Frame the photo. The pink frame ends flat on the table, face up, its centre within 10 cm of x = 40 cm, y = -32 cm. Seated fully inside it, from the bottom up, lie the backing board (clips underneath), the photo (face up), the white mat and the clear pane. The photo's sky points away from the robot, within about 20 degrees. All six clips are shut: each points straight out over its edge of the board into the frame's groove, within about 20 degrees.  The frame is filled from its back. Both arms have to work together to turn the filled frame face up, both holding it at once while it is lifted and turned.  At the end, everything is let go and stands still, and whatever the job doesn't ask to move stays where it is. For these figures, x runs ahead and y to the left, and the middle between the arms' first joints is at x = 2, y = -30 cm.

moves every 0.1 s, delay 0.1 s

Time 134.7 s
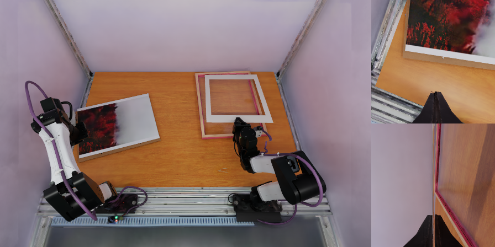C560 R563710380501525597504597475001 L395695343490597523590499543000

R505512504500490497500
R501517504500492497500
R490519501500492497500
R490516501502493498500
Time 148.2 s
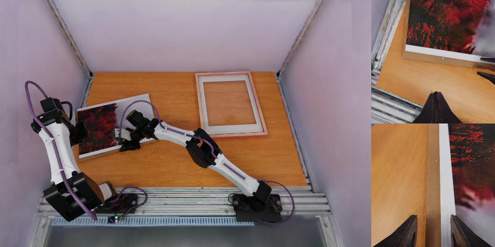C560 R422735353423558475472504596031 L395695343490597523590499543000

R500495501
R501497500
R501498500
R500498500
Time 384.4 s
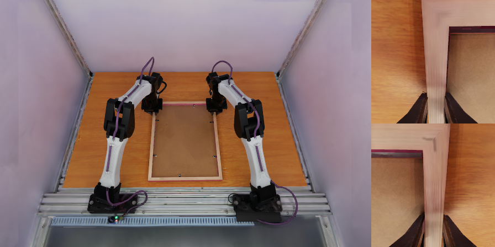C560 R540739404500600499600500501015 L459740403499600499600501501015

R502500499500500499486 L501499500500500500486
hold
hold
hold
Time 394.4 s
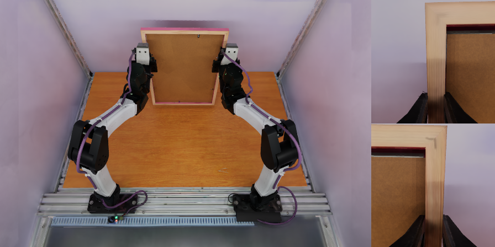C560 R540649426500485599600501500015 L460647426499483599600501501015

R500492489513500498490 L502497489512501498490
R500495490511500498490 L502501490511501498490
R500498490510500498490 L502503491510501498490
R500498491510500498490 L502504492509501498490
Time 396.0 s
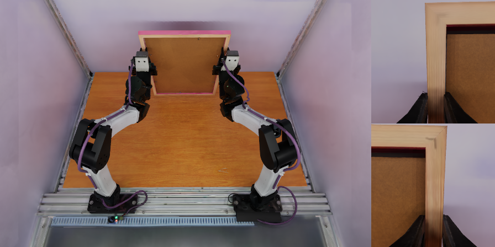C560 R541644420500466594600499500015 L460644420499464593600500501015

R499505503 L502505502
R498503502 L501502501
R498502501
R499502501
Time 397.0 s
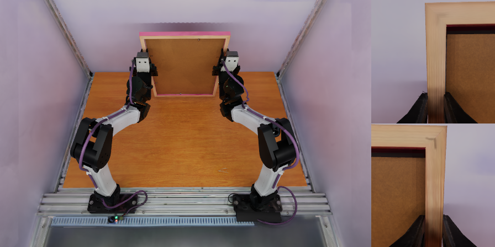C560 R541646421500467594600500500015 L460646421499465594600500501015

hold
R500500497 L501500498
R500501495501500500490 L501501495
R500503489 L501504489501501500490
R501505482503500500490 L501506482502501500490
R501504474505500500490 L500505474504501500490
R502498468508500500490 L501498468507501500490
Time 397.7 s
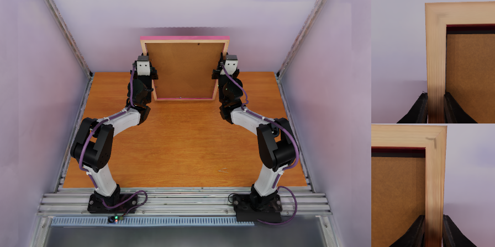C560 R541652420500470595600500500015 L460652420499468595600500501015

R502495465509500499490 L500496465508501500490
R502500466508500499490 L501502466507501499490
R501505468506500499490 L500507469506501499490
R501509471504501499490 L500511472504501500490
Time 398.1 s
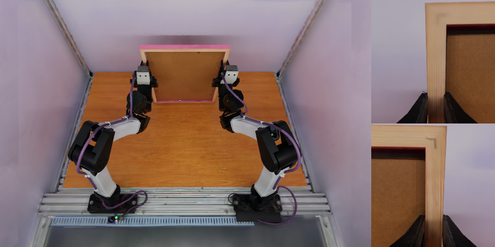C560 R541653411500463593600500500015 L460653411499462592600500501015

R501508479 L500510480
R501509482 L500510482
R502510484497501499490 L501511483497500500490
R502511483496500499490 L501512483496500500490
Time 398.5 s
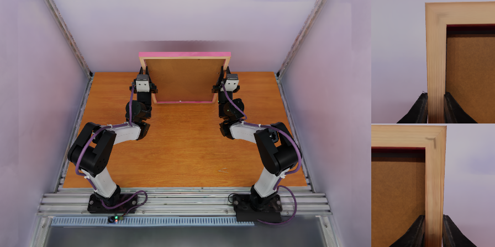C560 R540654405500458591600500500015 L460654404500456590600500500015

R501510487496500499490 L501512487495500500490
R501511490495501498490 L501513490495500500490
R500511491495501498490 L500514492495500500490
R500512490494501498490 L500514491494501500490
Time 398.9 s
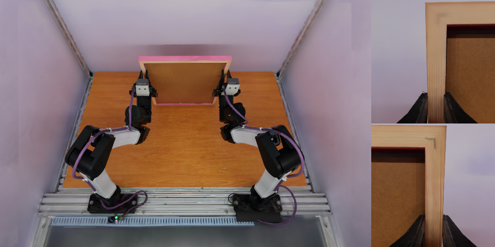C560 R541655401499457590600500501015 L460654400500456590600500501015

R500513491494501498490 L500515491494500500490
R500513492493501499490 L500515493494500500490
R501513494493501499490 L501515494494500500490
R501513497493501499490 L501515497493500500490
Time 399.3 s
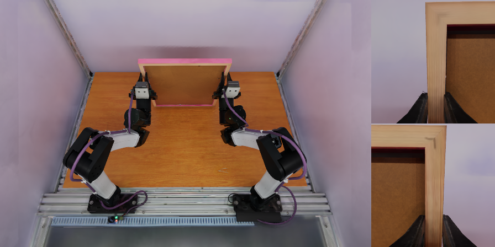C560 R541655398499457590600500501015 L460655397500456590600500500015

R500513498493501498490 L501515499493500500490
R500513500494501499490 L500515500493500500490
R500513500494501499490 L501515501494500500490
R500513500494501499490 L501515501494500500490
R500513501494501499490 L500515501494500500490
R500513501494501499490 L500515501494500500490
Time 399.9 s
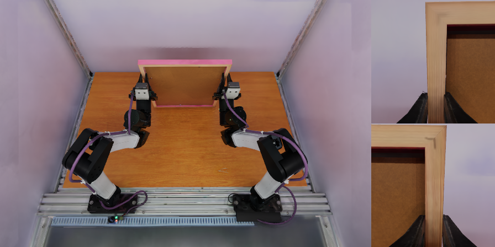C560 R541655397499457590600500501015 L460655396499456590600500500015

R500513503494501499490 L500514502494500500490
R500512504494501499490 L500513503495500500490
R501512505494500499490 L501512504495500500490
R500512505495500498490 L501512505495500500490
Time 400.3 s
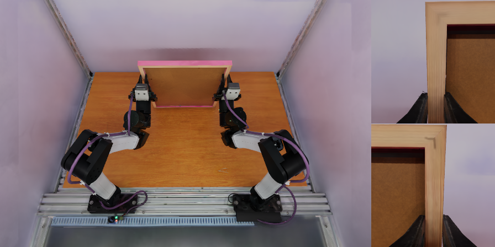C560 R540655396500458591600500501015 L460655395499456590600500500015

R500511505496500499490 L501512505495500500490
R499510504497500499490 L500512505495500500490
R499509504497500499490 L500511504496500500490
R499509504497500499490 L501511504496500500490
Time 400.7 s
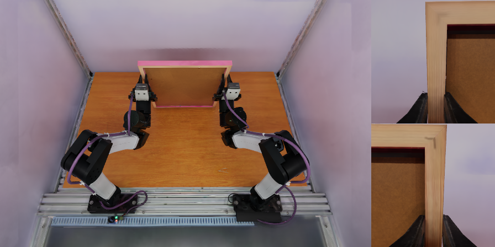C560 R541655396500458591600500501015 L460655395499456590600500500015

R499509504497500499490 L501511504496500500490
R499509503497500499490 L500511504496500500490
R499509503497500499490 L500511504496500500490
R499509503497500499490 L501511504496500500490
R499509503497500499490 L500511504496500500490
R499508503497500499490 L500511504496500500490
R499508503497500499490 L500511504496500500490
R499508503497500499490 L500511504496500500490
R499508503497500499490 L500511504496500500490
R499508503 L500511504496500500490
R499508503 L500511504496500500490
R499504501499500499540 L500511504496500500490
R500501499500500500540 L500511504496500500490
R501505484493498500540 L500511504496500500490
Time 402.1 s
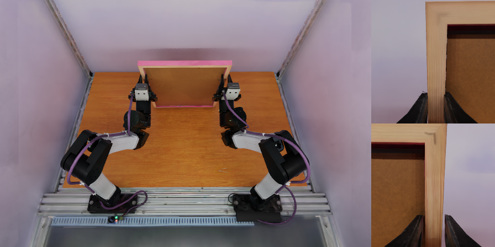C560 R542656396502460592600501498035 L460655395499457590600499501015

R494505467487493498509 L501511504496501501490
R494500464488483505500 L501510504497501501490
R502474469498477518500 L501510505497501500490
R506464484502474529500 L501510505497500500490
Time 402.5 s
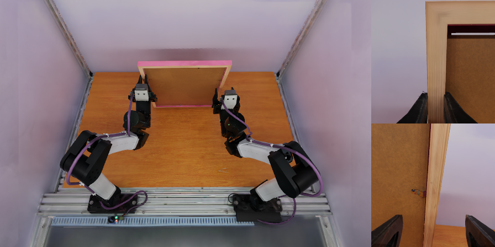C560 R542670390496485599600494503059 L460655395499457590600499501015

R504472494501471533500 L501510505497500500490
R496473497500468535500 L501510505497500500490
R492466495501467537500 L501510505497500500490
R490459493501467538500 L501510505497500500490
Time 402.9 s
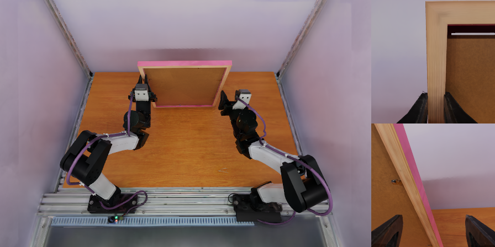C560 R547676391484498599596522516059 L460655395499457590600499501015

R489452492501468539500 L501510505497500500490
R488447493501469538500 L501510505497500500490
R488442495501470537500 L501510505497500500490
R487437497500472536500 L501510505497500500490
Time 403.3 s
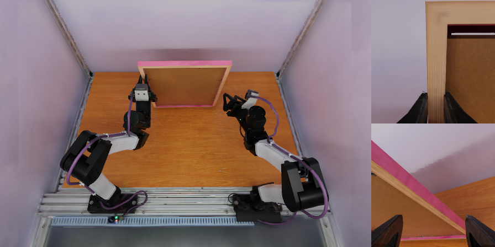C560 R550683392465510593579557523059 L460655395499457590600499501015

R487438499499473534500 L501510505497500500490
R487443499497473532500 L501510505497500500490
R489447500495474531500 L501510505497500500490
R490448500493475529500 L501510505497500500490
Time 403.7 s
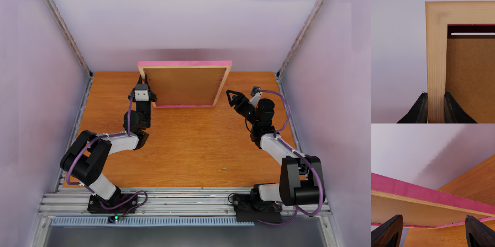C560 R550682394449514585551584517059 L460655395499457590600499501015

R490447500492476527500 L501510505497500500490
R489447500491477525500 L501510505497500500490
R491450500490478523500 L501510505497500500490
R492454500488479521500 L501510505497500500490
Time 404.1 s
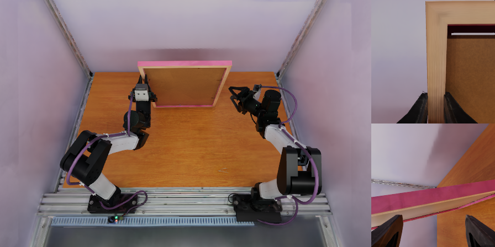C560 R550682396434519573524597497059 L460655395499457590600499501015

R493457501487480520500 L501510505497500500490
R493458501485481518500 L501510505497500500490
R494460501484482517500 L501510505497500500490
R494461501483483515500 L501510505497500500490
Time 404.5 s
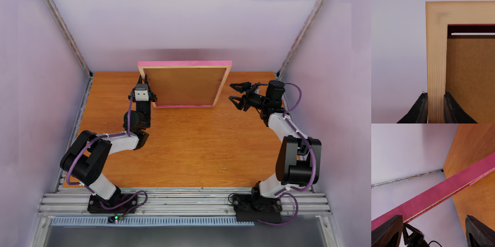C560 R550683398423524559505594467059 L460655395499457590600499501015

R495463501483485514500 L501510505497500500490
R495466502483486512500 L501510505497500500490
R496468502483487511500 L501510505497500500490
R496469502483489510500 L501510505497500500490
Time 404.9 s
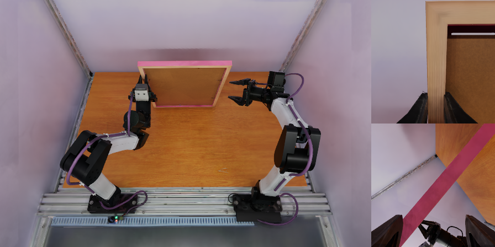C560 R550683400415531543498578438059 L460655395499457590600499501015

R496470501484490509500 L501510505497500500490
R494471501485491508500 L501510505497500500490
R494472503485492507500 L501510505497500500490
R492474504483493506500 L501510505497500500490
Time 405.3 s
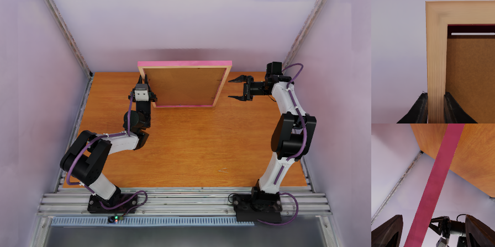C560 R549684401412539527497552415059 L460655395499457590600499501015

R490476505481494505500 L501510505497500500490
R488477504485495504500 L501510505497500500490
R488479503488496503500 L501510505497500500490
R490478500498497502500 L501510505497500500490
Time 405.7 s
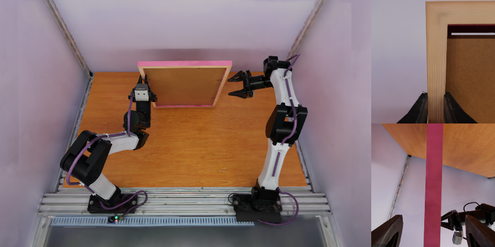C560 R549685404411543512498524403059 L460655395499457590600499501015

R492476502506497502500 L501510505497500500490
R495475503511498503500 L501510505497500500490
R496474508515499503500 L501510505497500500490
R496475510516499503500 L501509505497500500490
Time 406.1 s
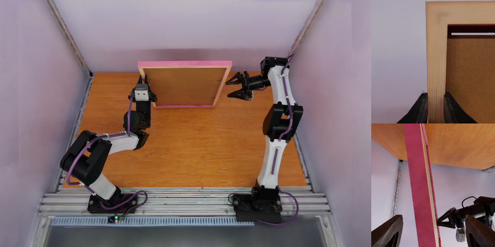C560 R548685401411545505499511401059 L460655395499457590600499501015

R496475511517499503500 L501510505497500500490
R496476512517499503500 L501510505497500500490
R496477511516499503500 L501510505497500500490
R496481508514499503500 L501510505497500500490
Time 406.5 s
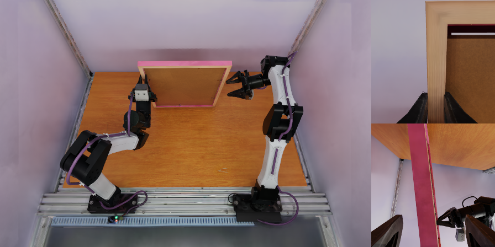C560 R547684402411545507500515401059 L460655395499457590600499501015

R497484505510499503500 L501510505497500500490
R498488502507499502500 L501509505497500500490
R499492501504499501500 L501510505497500500490
R500496500 L501510505497500500490
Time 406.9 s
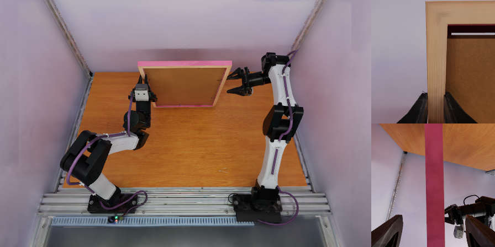C560 R547680404410542510500523403059 L460655395499457590600499501015

L501510505497500500490
R500502499 L501510505497500500490
R501503499 L501510505497500500490
R501503499 L501509505497500500490
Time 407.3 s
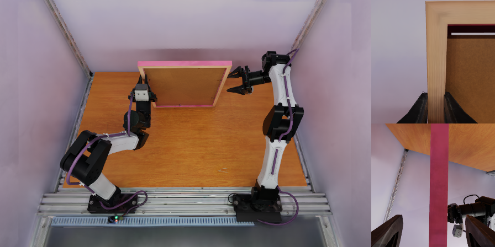C560 R546679404410541511501526403059 L460655395499457590600499501015

R501502500 L501510505497500500490
R501502500 L501510505497500500490
R501503500 L501510505497500500490
R500505500 L501510505497500500490
R500506500 L501510505497500500490
R500506500 L501510505497500500490
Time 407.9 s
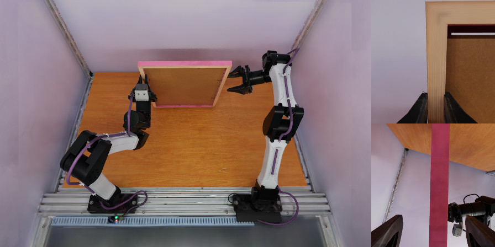C560 R546678404410541511501527404059 L460655395499457590600499501015

R496508500498501500477 L501510505497500500490
R491510500498501500477 L501509505497500500490
R489509500499501500484 L501509505497500500490
R490499501 L501510505497500500490
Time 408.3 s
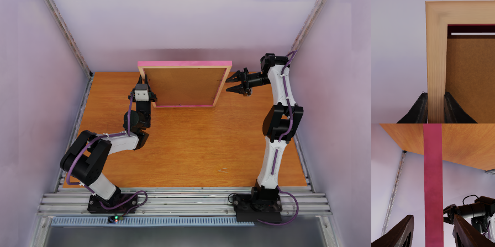C560 R545682403409541509501522402038 L460655395499457590600499501015

R492493501504501500500 L501510505497500500490
R494493501503501500500 L501510505497500500490
R493496501 L501510505497500500490
R491499500 L501510505497500500490
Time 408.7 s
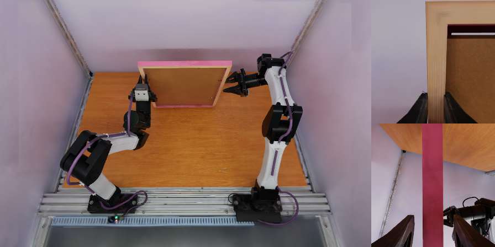C560 R543683404409541509501524403037 L460655395499457590600499501015

R491499500 L501510505497500500490
R494496499 L501509505497500500490
R497493500 L501509505497500500490
R499492500 L501510505497500500490
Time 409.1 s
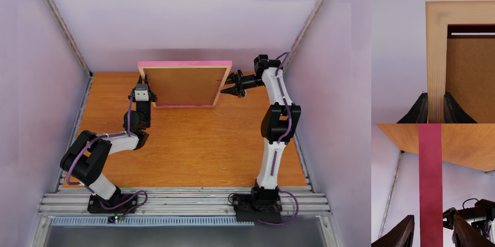C560 R540684404409541508502523403037 L460655395499457590600499501015

R500493500 L501510505497500500490
R500493499 L501510505497500500490
R500493499 L501509505497500500490
R500494499 L501510505497500500490
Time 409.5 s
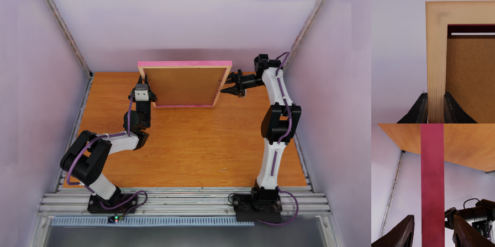C560 R540684404409541509501524403037 L460655395499457590600499501015

R500496499 L501510505497500500490
L501509505497500500490
R500502500 L501509505497500500490
R500503501 L501510505497500500490
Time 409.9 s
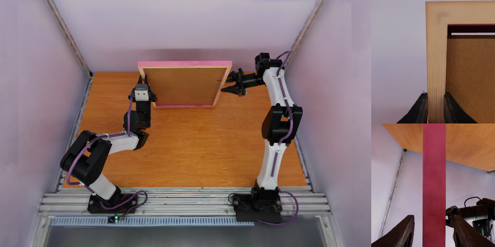C560 R540682403409541510500525403037 L460655395499457590600499501015

R500503501 L501510505497500500490
R500503500 L501509505497500500490
R500502500 L501509505497500500490
R500502500 L501510505497500500490
L501510505497500500490
L501510505497500500490
L501510505497500500490
R497502500500500499494 L501509505497500500490
R494502500500500499494 L501510505497500501490
R494502500 L501509505497500500490
R496499501 L501509505497500500490
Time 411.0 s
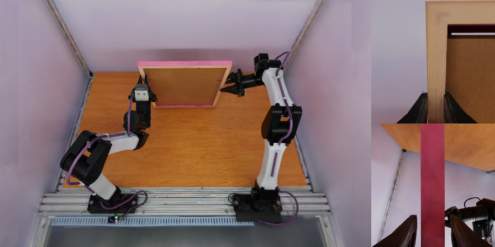C560 R539683403409541509501524403032 L460655395499457590600499501015

R500497501 L501510505497500501490
R502496501 L501510505497500500490
R502496501 L501509505497500500490
R502496500 L501510505497500500490
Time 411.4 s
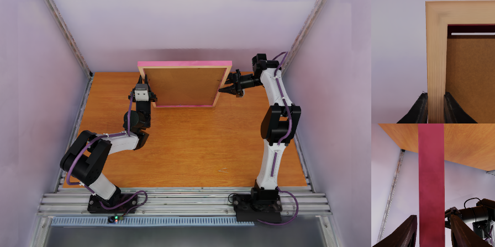C560 R538683403409541509501524403031 L460655395499457590600499501015

R502496500 L501509505497500500490
R502496500 L501510505497500500490
R501498500 L501510505497500500490
L501509505497500501490
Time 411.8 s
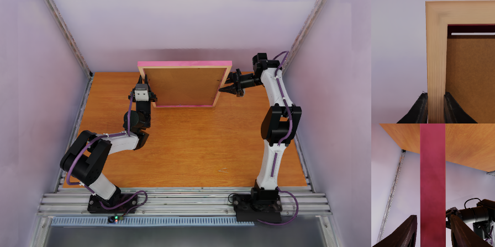C560 R538682403409541510501524403031 L460655395499457590600499501015

L501509505497500501490
L501510505497500500490
L501510505497500500490
R500500500500500500469 L501510505497500500490
R500500500500500500469 L501509505497500500490
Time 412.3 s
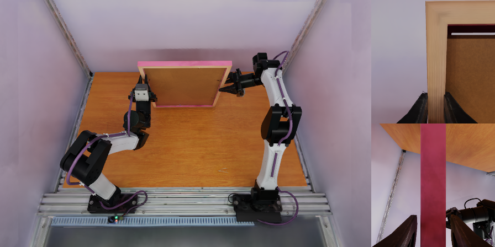C560 R538682403410542510501525403026 L460655395499457590600499501015

R500501500500500500481 L501509505497500501490
R500501500499500500480 L501509505497500501490
R500501500499500500480 L501509505497500501490
L501509505497500501490
L501509505497500501490
L501509505497500501490
L501509505497500501490
L501509505497500501490
L501509505497500501490
L501509505497501501490
L501509505497500501490
L501509505497500501490
L501509505497500501490
L501509505497500501490
L501509505497500501490
L501509505497500501490
L501506501498500500540
L500502498500500500540
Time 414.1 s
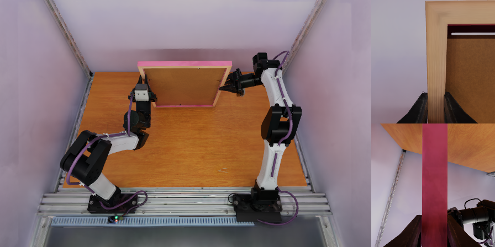C560 R538682403410542510501525403021 L460656395499458591600499500018

L499506482493501501540
L492482463496501497508
L484465461500508488500
L479450470505514478500
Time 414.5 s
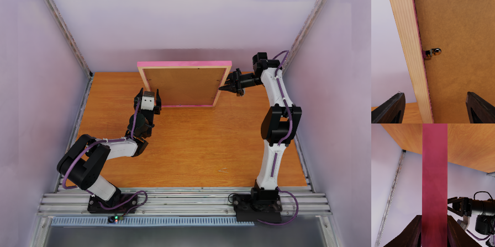C560 R538682403410542510501525403021 L464674391508485598599508494060

L479453488506518470500
L483466499503521468500
L490466502502524467500
L494457501503525465500
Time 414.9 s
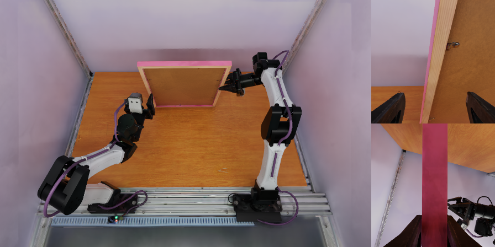C560 R538682403410542510501525403021 L458677388518496598597485481060

L496447499505525463500
L497441499505524463500
L498437501505523464500
L499432503505522465500
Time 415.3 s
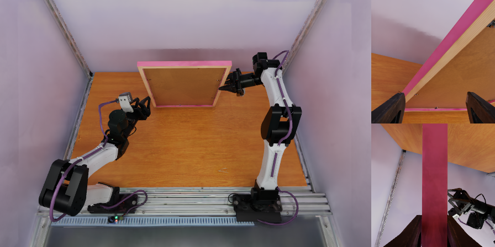C560 R538682403410542510501525403021 L455685389535509593582449474060

L499428505506521467500
L500430507505520469500
L499436508502519471500
L499440509500519473500
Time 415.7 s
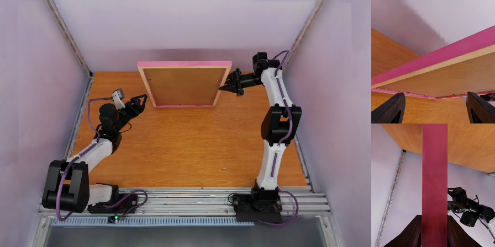C560 R538682404410542510501525403021 L455684390551513585555419479060

L498440510499518475500
L497441510498517477500
L496444511496516479500
L496446511495515481500
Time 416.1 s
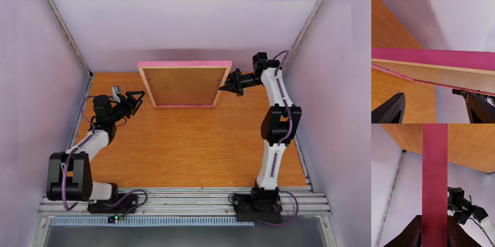C560 R538682404410542510501525403021 L455684391566518573527404499060

L495450512494514482500
L495453512493514484500
L494456513491513486500
L493457514490512487500
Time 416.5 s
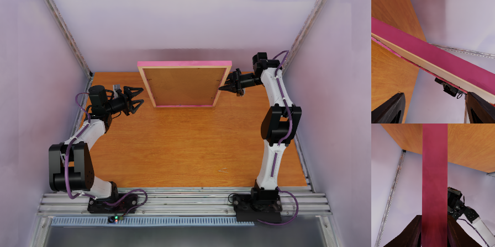C560 R538682404410542510501525403021 L455684393577523559507404528060

L493459514490511489500
L493463514489510490500
L493466514488509492500
L493468514488508493500
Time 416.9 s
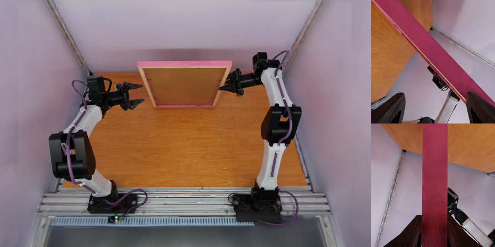C560 R538682404410542510501525403021 L455683395585528544497418558060

L493470514488507495500
L493473514489507496500
L493476515490506497500
L494478515490506498500
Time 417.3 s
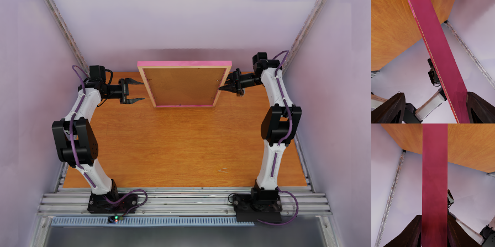C560 R538682404410542510501525403021 L456683397589535529496444583060

L497481514488505499500
L499481515486504500500
L499483513490503501500
L500485512494502502500
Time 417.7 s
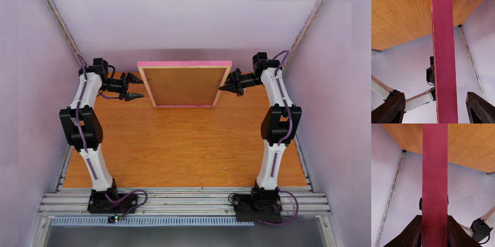C560 R538682404410542510501525403021 L456683400591540514497474596060

L499486509504502503500
L497484511512502503500
L495483514518501502500
L494482518521501502500
